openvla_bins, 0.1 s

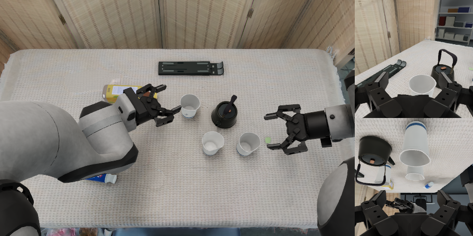R 276 42 724, -84 17 52, -4 92 -38, 85. L -19 -68 789, 80 -40 44, 55 77 -31, 85. Camera 856, 0 -39 -92

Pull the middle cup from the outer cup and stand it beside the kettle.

130 127 126 128 128 129 254 126 127 125 128 128 128 254
